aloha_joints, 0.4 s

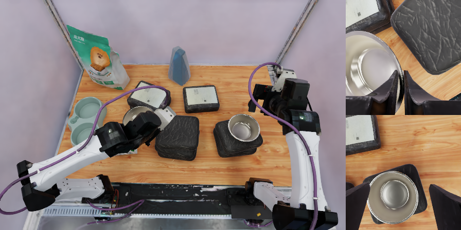R joints -5 61 73 -51 -5 5, 287 -316 281, 79 1 -62, -7 -99 -11, 85. L joints -59 65 67 -51 -25 2, 204 106 232, 67 -30 -68, -65 -69 -34, 8. Camera -156 6 947, 51 2 -86, 2 -100 -1
[-1.036, 1.131, 1.176, -0.890, -0.438, 0.030, 0.10, -0.086, 1.060, 1.282, -0.890, -0.080, 0.083, 1.00]

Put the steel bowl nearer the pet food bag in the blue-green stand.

[-0.837, 0.948, 1.011, -0.844, -0.269, 0.204, 0.00, -0.086, 1.060, 1.282, -0.890, -0.080, 0.083, 1.00]
